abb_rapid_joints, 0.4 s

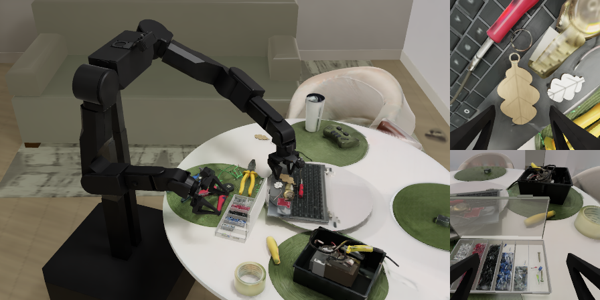R joints 4 5 -1 -105 -6 1 31, 448 -223 121, 94 2 -34, 2 -100 -1, 99. L joints 63 -8 -76 39 66 -5 -69, 594 71 67, 8 -8 -99, -59 -81 2, 61. Camera 909 -1469 1244, -28 78 -56, 94 34 0
T_ROB_R: MoveAbsJ [3.6,4.9,-0.6,-105.1,-5.9,0.7,31.5], vmax, fine, tool0;
T_ROB_R: g_MoveTo 99.0;
T_ROB_L: MoveAbsJ [63.2,-8.2,-76.2,39.4,66.1,-4.7,-69.4], vmax, fine, tool0;
T_ROB_L: g_MoveTo 61.2;

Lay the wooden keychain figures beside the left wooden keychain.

T_ROB_L: MoveAbsJ [64.1,-8.3,-76.3,39.0,65.8,-4.7,-69.3], vmax, fine, tool0;
T_ROB_L: g_MoveTo 62.6;
